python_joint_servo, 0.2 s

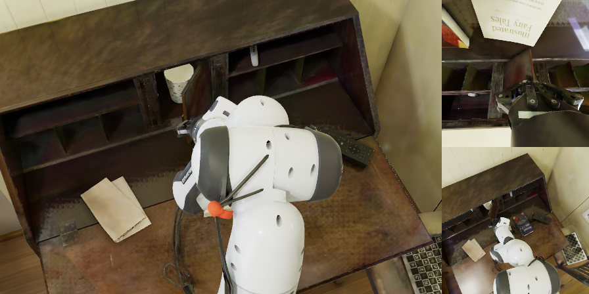R joints -33 26 17 -139 -20 213 0, 641 -97 118, 77 5 -64, -3 100 3, 0. Camera -158 84 1198, 53 -17 -83, -32 -95 -1
arm.servo_j([-0.584, 0.461, 0.302, -2.418, -0.356, 3.723, 0.007])
arm.gripper.move(0.000)

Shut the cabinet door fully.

arm.servo_j([-0.451, 0.474, 0.256, -2.365, -0.208, 3.694, -0.063])
